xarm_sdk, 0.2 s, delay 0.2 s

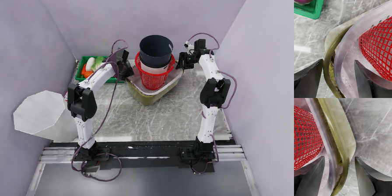R 550 -254 159, 53 42 -74, 27 -91 -32, 57. L 460 111 158, 54 -10 -84, 29 -91 29, 58. Camera -124 7 864, 51 -3 -86, -2 -100 2
right.set_servo_cartesian([550.1, -253.9, 158.5, -156.7, -36.7, 2.4])
right.set_gripper_position(536)
left.set_servo_cartesian([460.2, 111.4, 157.5, 160.8, -27.4, 26.7])
left.set_gripper_position(549)

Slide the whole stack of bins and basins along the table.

right.set_servo_cartesian([548.0, -254.8, 159.3, -156.6, -36.6, 2.1])
right.set_gripper_position(527)
left.set_gripper_position(556)
